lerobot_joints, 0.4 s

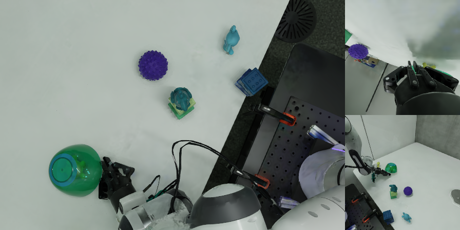R joints 39 55 -3 -111 -100 128 143, 552 203 35, 71 -46 -54, 34 89 -31, 14. Camera 415 59 1363, 1 -4 -100, -92 -40 0
{"j1.pos": 38.6, "j2.pos": 55.5, "j3.pos": -2.5, "j4.pos": -110.9, "j5.pos": -100.5, "j6.pos": 128.3, "j7.pos": 143.0, "grip.pos": 16}

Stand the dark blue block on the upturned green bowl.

{"j1.pos": 34.1, "j2.pos": 43.9, "j3.pos": -2.4, "j4.pos": -122.2, "j5.pos": -103.6, "j6.pos": 139.0, "j7.pos": 137.3, "grip.pos": 16}
